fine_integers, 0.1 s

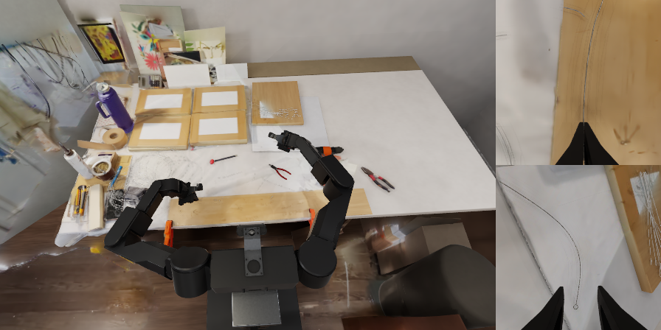R 693 -203 103, 64 19 -74, 75 -39 54, 29. L 399 255 46, 4 -47 -88, -100 -6 -1, 0. Camera -182 20 1208, 55 -2 -83, -6 -100 -1
69282,-20255,10346,22316,15880,9940,2874,39883,25474,4562,20191,-18972,5076,31

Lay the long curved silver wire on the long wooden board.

69282,-20256,10344,22299,15901,9962,2994,39464,25569,3572,19980,-19028,5230,0
